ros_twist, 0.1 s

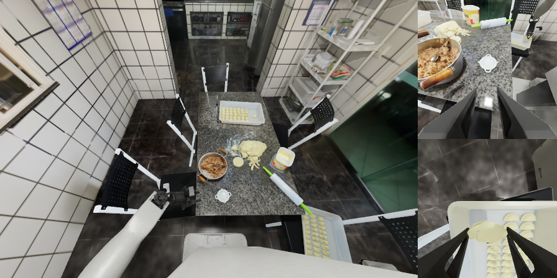R -13 -718 -180, -23 7 -97, 30 95 0, 68. L 342 114 99, 18 -83 -52, -98 -21 0, 40. Base. Camera 159 61 887, 59 0 -80, 0 -100 1

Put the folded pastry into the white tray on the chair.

right_twist: {linear: {x: 0.017, y: -0.003, z: -0.063}, angular: {x: 0.07, y: -0.04, z: -0.01}}
right_gripper: {position: 0.067}
left_twist: {linear: {x: -0.018, y: -0.001, z: -0.041}, angular: {x: 0.02, y: 0.08, z: 0.01}}
left_gripper: {position: 0.040}
cmd_vel: {linear: {x: 0.000, y: 0.000}, angular: {z: 0.00}}
